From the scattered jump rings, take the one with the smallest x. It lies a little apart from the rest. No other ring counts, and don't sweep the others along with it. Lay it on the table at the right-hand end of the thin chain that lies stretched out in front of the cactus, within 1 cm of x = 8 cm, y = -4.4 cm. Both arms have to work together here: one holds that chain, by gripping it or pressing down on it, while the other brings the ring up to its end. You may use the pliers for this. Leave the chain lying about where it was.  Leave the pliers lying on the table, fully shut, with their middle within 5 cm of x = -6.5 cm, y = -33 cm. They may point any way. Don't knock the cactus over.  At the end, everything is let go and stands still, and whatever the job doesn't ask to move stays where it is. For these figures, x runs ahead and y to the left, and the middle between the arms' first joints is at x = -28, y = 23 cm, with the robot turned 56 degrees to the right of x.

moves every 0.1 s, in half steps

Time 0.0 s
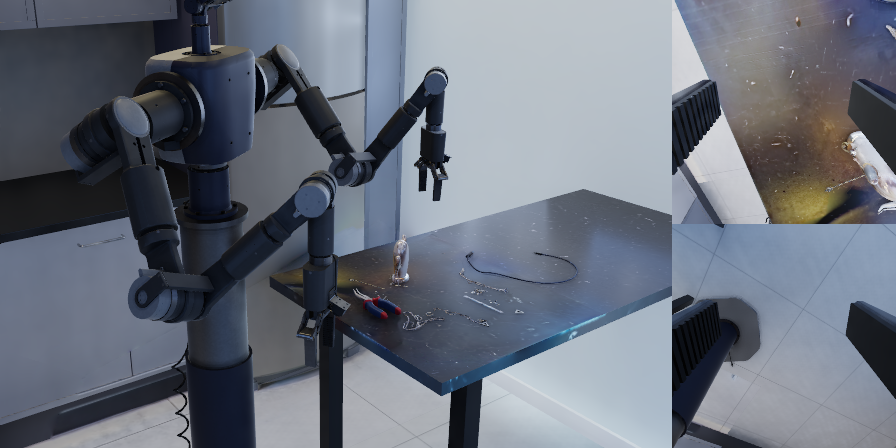C520 R494691585499600498463498407075e435658582 L566677785498600502538503407075e517654779

R507502520500504500500
R515504534500508500500
R527508570501512498500
R538510599501516498500
R543510612501514498500e546506569
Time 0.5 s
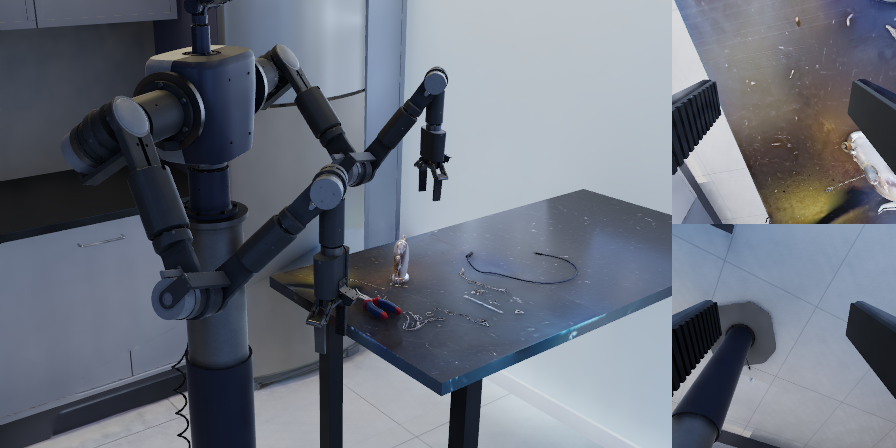C520 R500692602499600499452499412075e442660594 L566677785498600502538503407075e517654779

R545510616501516498500e544502571
R543510612500516500500
R542510614503516500500
R542508617501516498500
R541510616500516500500
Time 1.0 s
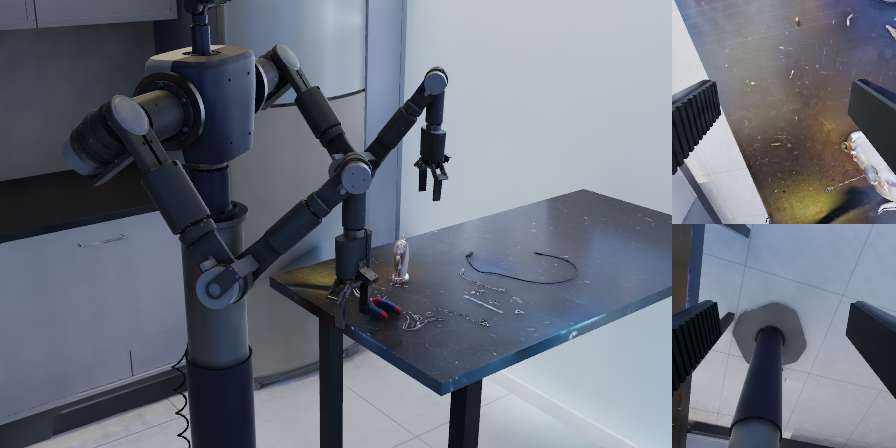C520 R510694628499600499439499421075e451660613 L566677785498600502538503407075e517654779

R542510617503516500500
R541510618503516500500
R540508617501516498500e528478576
R539510614500516500500e526474569
R540510610500514500500
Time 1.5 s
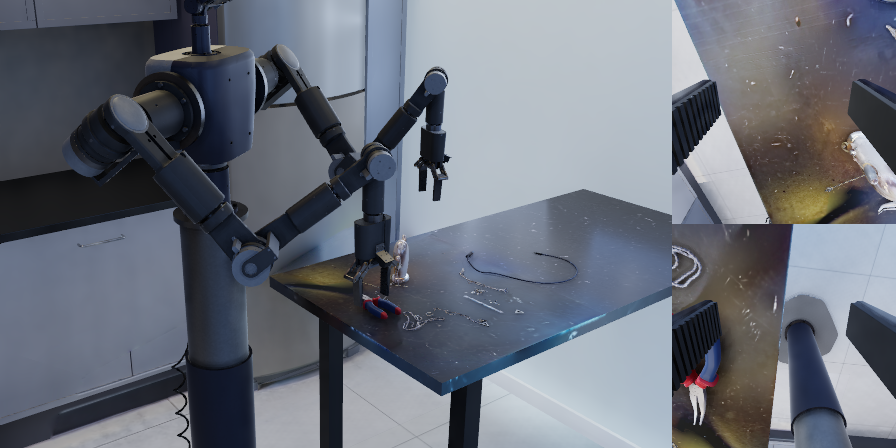C520 R521697658500600500426500432075e459656634 L566677785498600502538503407075e517654779

R540508610503516500500
R532506594502514501500
R525506576500510500500e522466531
R517504550500506500500e518474503
R512504521498502499500
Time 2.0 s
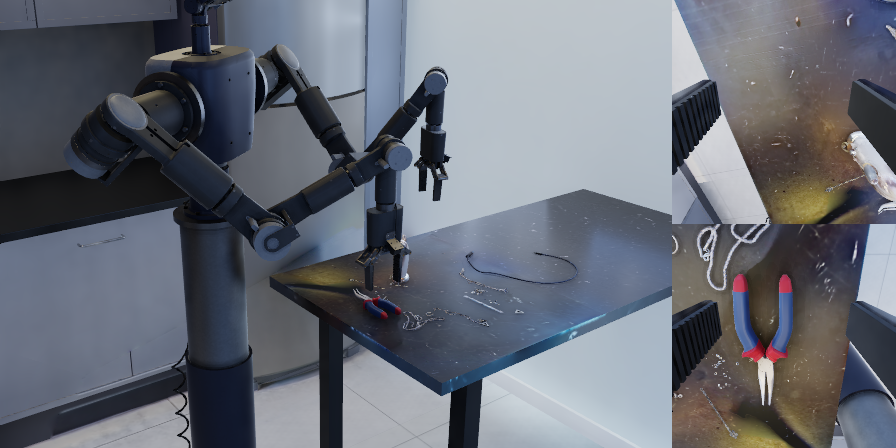C520 R529698681500600501419500441075e464647647 L566677785498600502538503407075e517654779

R506504509
hold
R501504496
R501504496
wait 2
R501520506
R500540513
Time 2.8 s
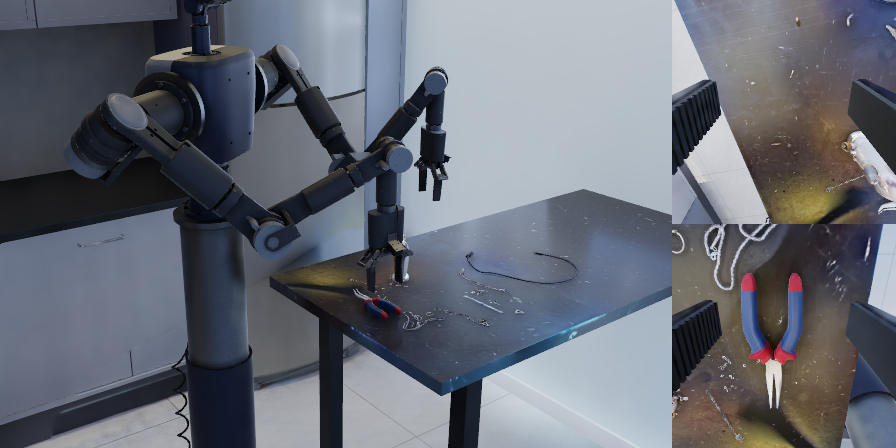C520 R530701682501600501419501442075e464647648 L566677785498600502538503407075e517654779

R497560520500502503500
R496574525e494508491
R496556519e500502483
R499534502
R500514503
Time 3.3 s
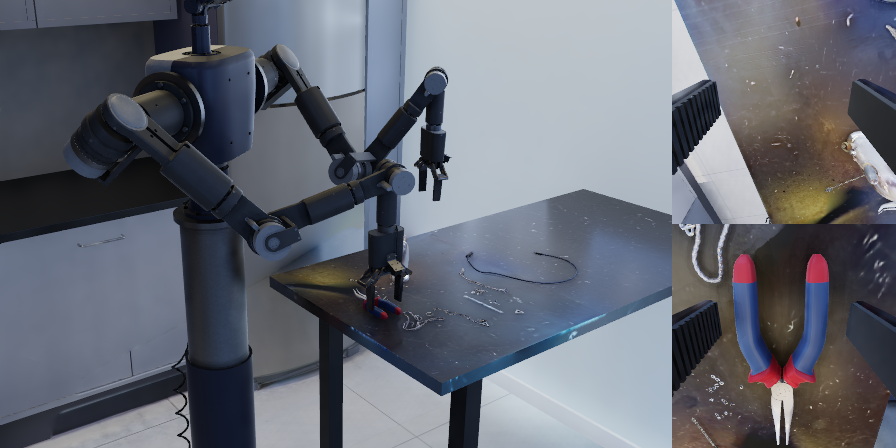C520 R530714687500600501418500443075e463649648 L566677785498600502538503407075e517654779

R499504502
hold
hold
R500506500
R500512500
R500518500
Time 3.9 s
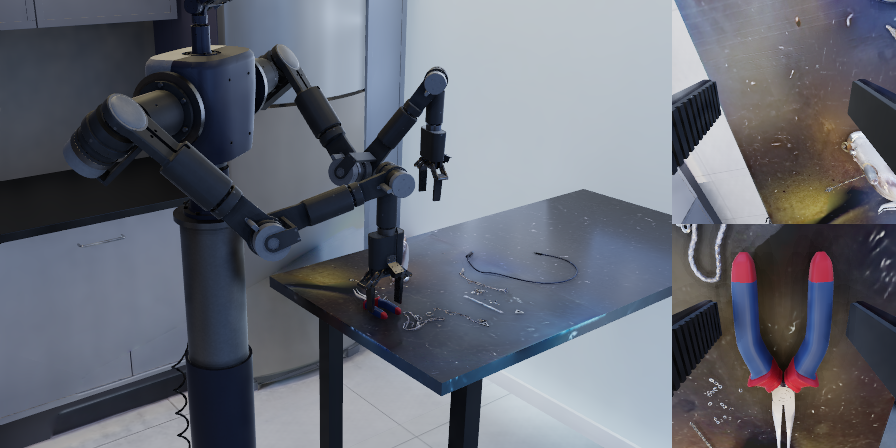C520 R530716687500600501418500443075e462649647 L566677785498600502538503407075e517654779

R499522502e503500482
R499516502498500499500e507496478
R502510494
R501504496498498499466
R500502497500498500466
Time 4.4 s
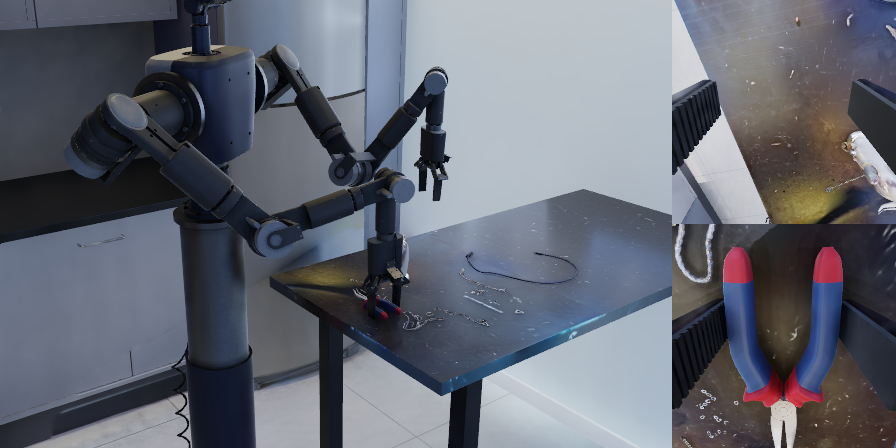C520 R530719688500600500418500442065e463649645 L566677785498600502538503407075e517654779

R501500498500500500477
R500500500500500500488
R500500500500500500488
R500500500500500500488
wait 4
R500484500
R500468500
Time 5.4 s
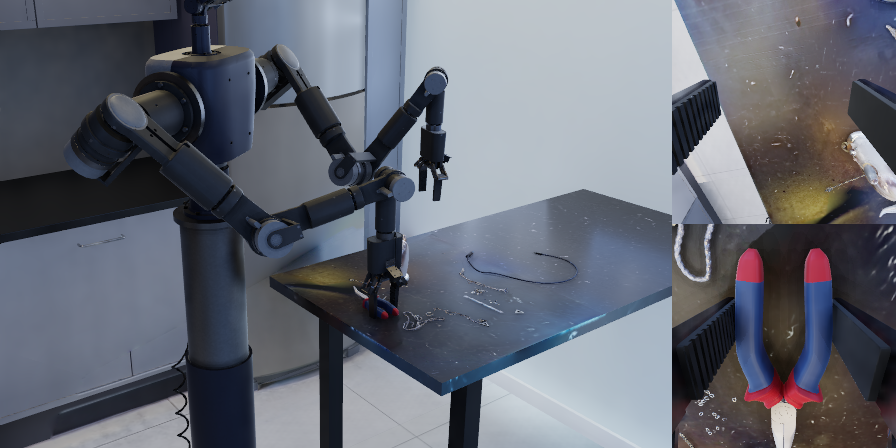C520 R530717687500600500419500442054e464649644 L566677785498600502538503407075e517654779

R511450486
R516440472
R534462435e524472445
R546488405e522472427
R549498384
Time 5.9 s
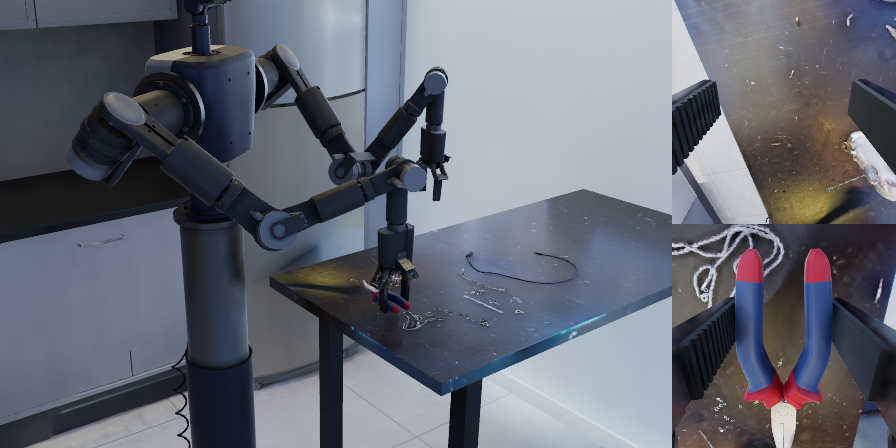C520 R535708676500600500419500441054e468643636 L566677785498600502538503407075e517654779

R548498386
R548498389
R547498390
R544498391
R543500392
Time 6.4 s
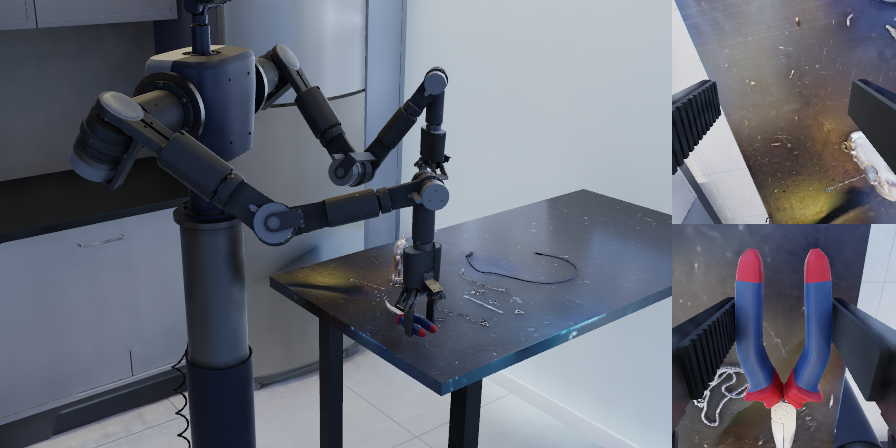C520 R549709645500600500419500441054e472636623 L566677785498600502538503407075e517654779

R530524430
R512548467
R503546490
R498536499
R499522502
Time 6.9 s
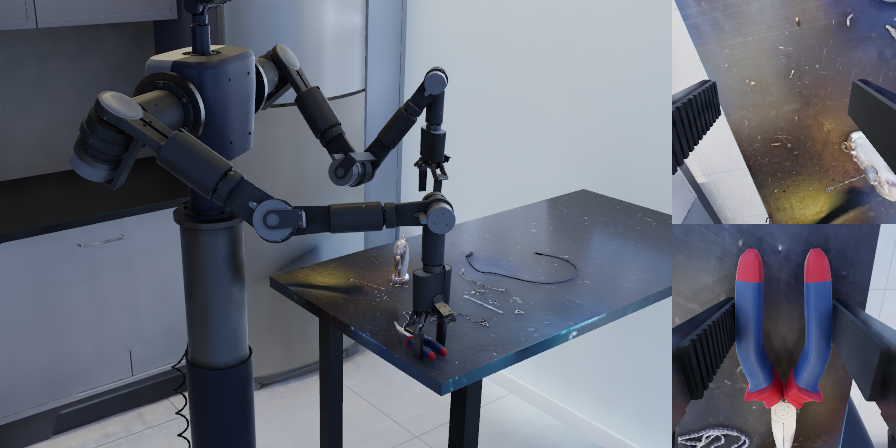C520 R552718637500600500418500442054e473634621 L566677785498600502538503407075e517654779

R499512502
R499504502
hold
hold
hold
R500502500502500501516
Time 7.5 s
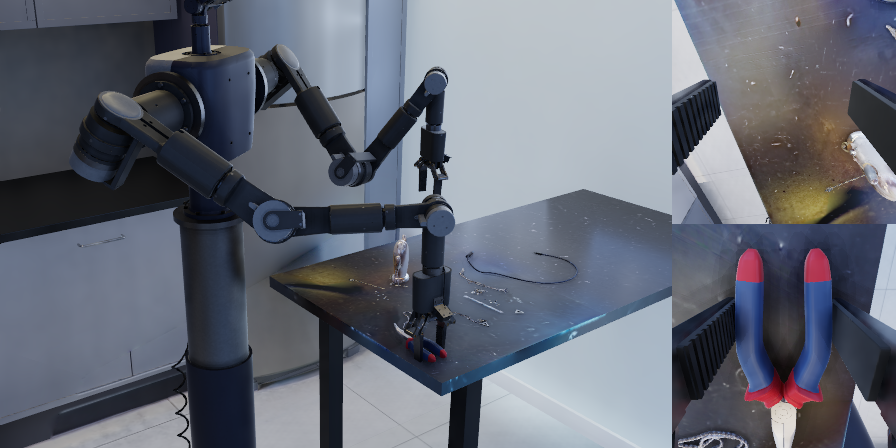C520 R553719638501600500418501442055e473634621 L566677785498600502538503407075e517654779

R500500500502500501516
R500500500500502500513
hold
hold
hold
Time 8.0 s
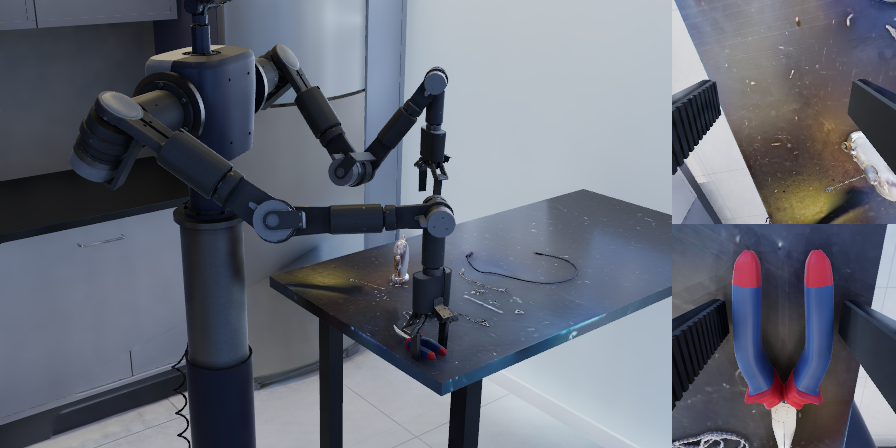C520 R552719638500600501418501443068e473634621 L566677785498600502538503407075e516654778

hold
R500482500 L484510488502490501460
R500466500 L468518476504480505460
R498446509500496500500 L439534454504466511460
R495434516500492500500 L417546438506452512460
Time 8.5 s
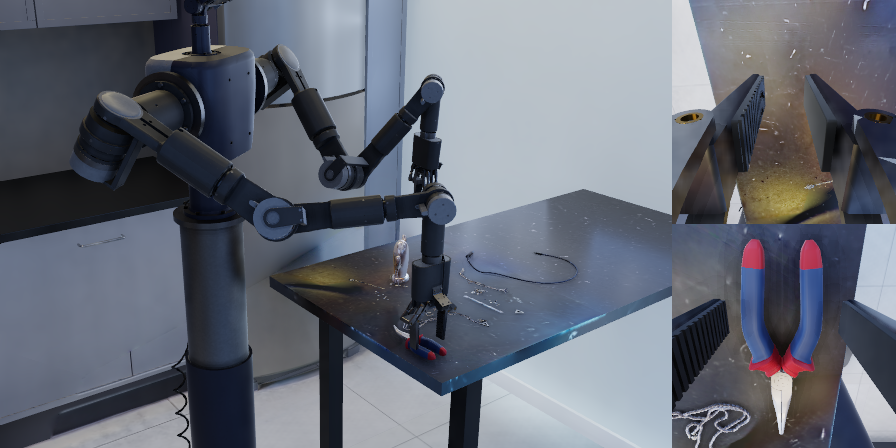C520 R551711639499600501419500441068e473633621 L557682779493600505558508419018e510656773

R489458542500472497500 L407554428506450512474
R479488564500452497500 L407554430506450512490
R471504576500448500460 L408554436508452513500
R470508580500450500460 L411554436508452513500
R469510582500448500460 L418556433507452510500
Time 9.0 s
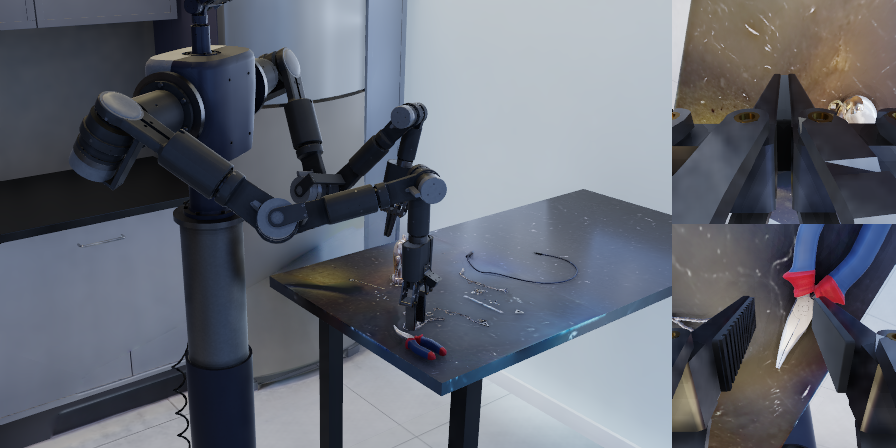C520 R546707654500600500447501415037e472636624 L536694762481598504587519454000e496666772

R469510582500448500477 L425558426505452506500
R469508582500450500500 L437558418504452495500
R468508583500448500500 L446560415505454486500
R469508584500448500500 L456554425504462488500
R469508584500448500500 L465546434503470490500
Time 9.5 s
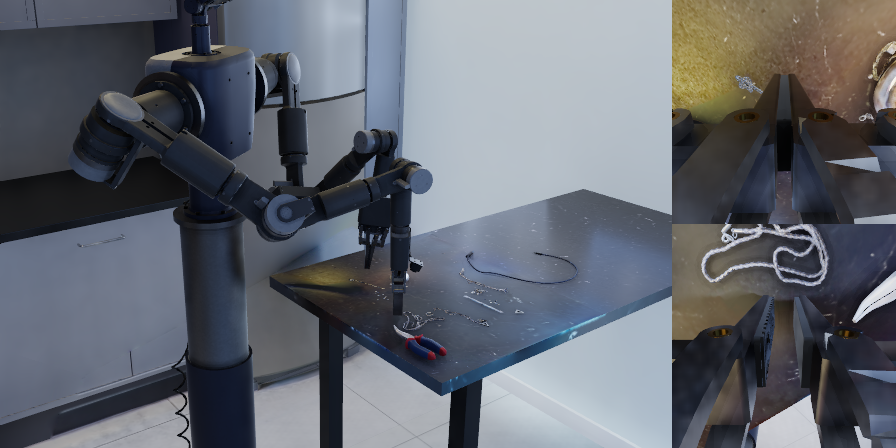C520 R537710678500600500500500400013e471638633 L521710739487599498599513503000e481675776

R468508583500448500500 L476532459505480494500
R468508583500450500500 L482518477502490497500
R469508582500450500500e506486539 L493508490
R470506580499450502500e504484541 L497502498
R478504563497460500500
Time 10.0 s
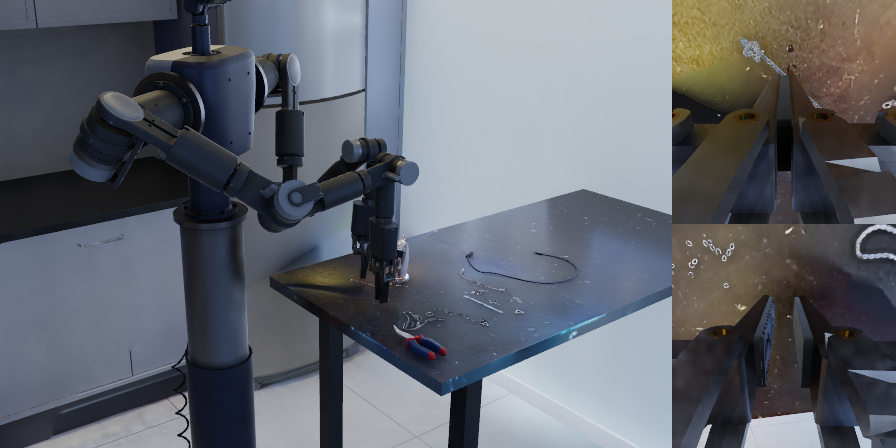C520 R528712699499600500546500411013e471636643 L518713734490599499599510511000e478677776

R480504557500468500500
R487502538500478500500
R490500523500488500500
R496500512500494500500
hold
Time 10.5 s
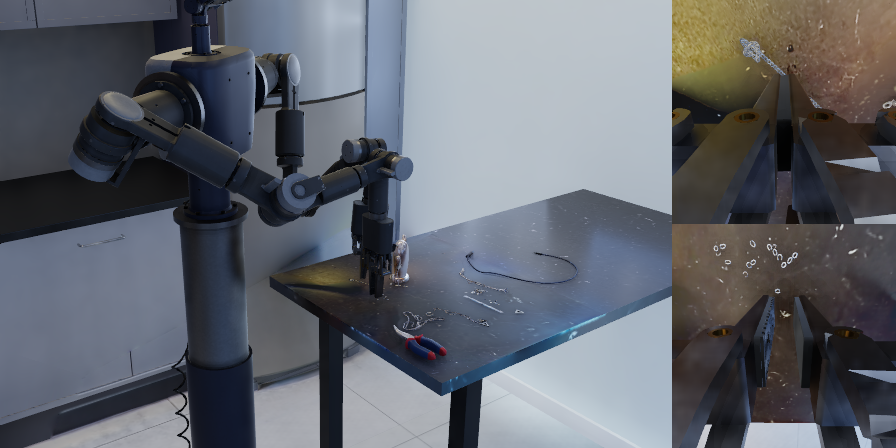C520 R526713706499600499559500419013e471635648 L518713734490599499599510511000e478677776

hold
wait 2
R502510504 L498510503
R502522507503500500500 L497518508
R502522507 L496518509
R501518506 L495516506
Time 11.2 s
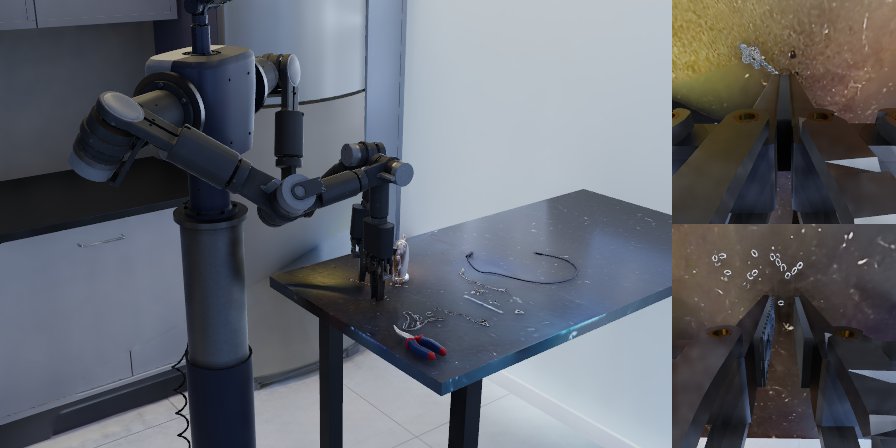C520 R527716707500600501559501419013e471636648 L517716734490599499599510511000e477678778

R499510504 L498510503
L499504502
Re494510505
Re491514506
Re491516506
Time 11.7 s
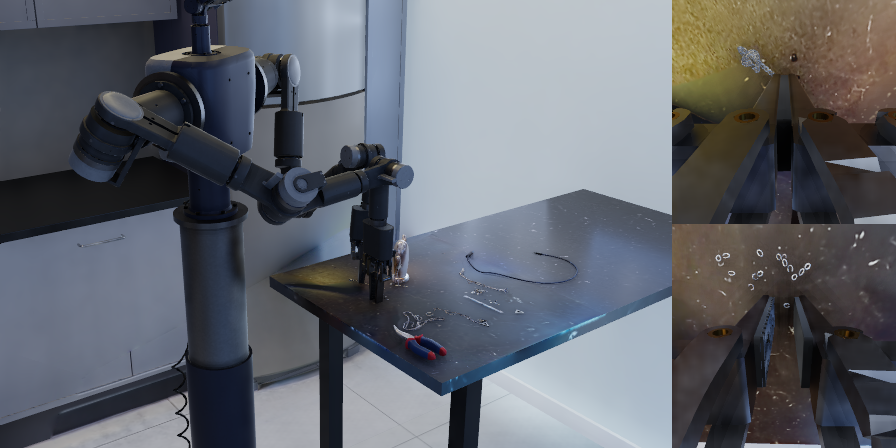C520 R526717708499600501559501420013e472634648 L517717735490599499599510511000e476678779

Re491516506
R501500498
R502500497
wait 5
R500502500
hold
hold
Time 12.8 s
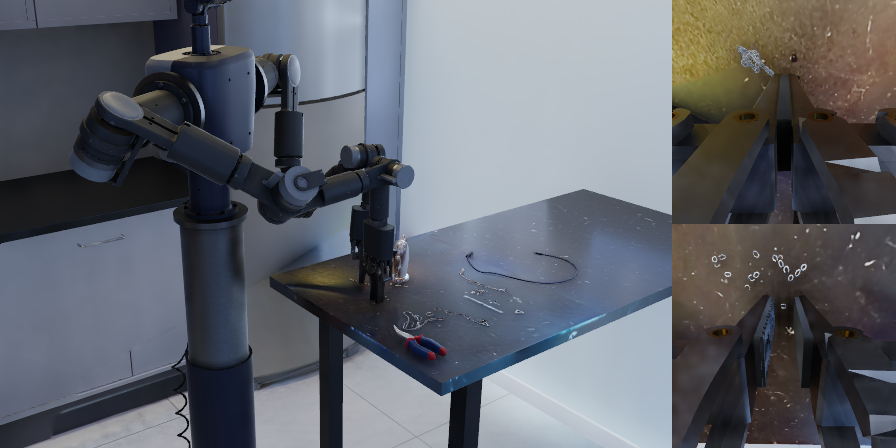C520 R527717707499600501559501419013e472634648 L517717735490599499599510511000e476678779

hold
hold
hold
hold
hold
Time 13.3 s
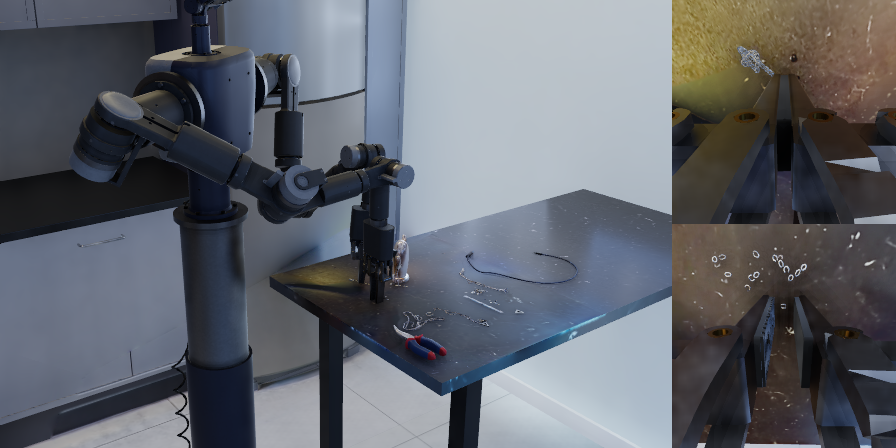C520 R527717707499600501559501419013e472633648 L517717735490599499599510511000e476678779

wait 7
L500502500
hold
hold
hold
hold
hold
R500498500
hold
hold
hold
hold
R500502500
hold
R500500500501500498494
R500500500501500498494
